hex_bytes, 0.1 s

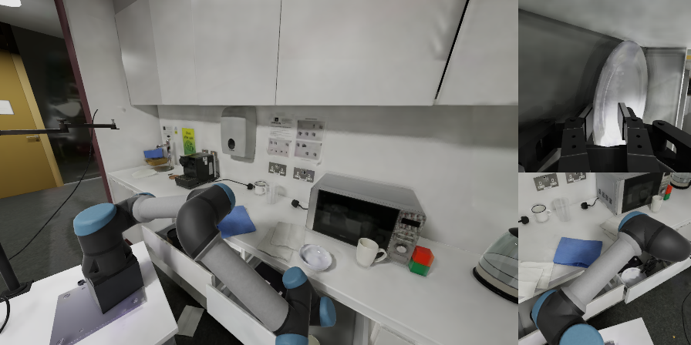R 33 755 491, -71 59 38, -52 -81 28, 25. Camera 585, 1 31 95, 100 -3 0

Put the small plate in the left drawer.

7FC8007D080180A7F8FFF
